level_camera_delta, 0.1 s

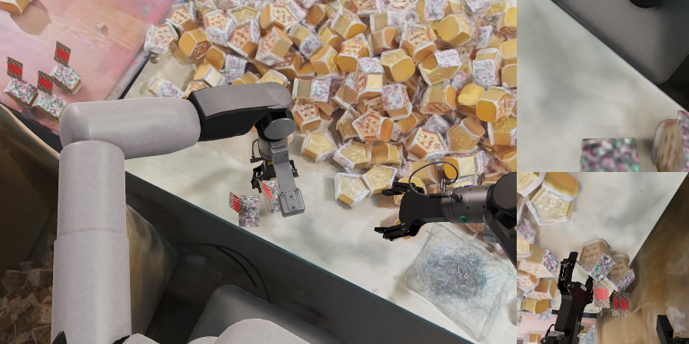R 233 891 224, -57 81 16, -26 0 -96, 65. L 37 1075 334, 5 98 -18, -97 0 -24, 62. Camera 1101, 0 95 32, 100 0 0

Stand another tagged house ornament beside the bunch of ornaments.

R500500500500500500501 L500500501500500500461
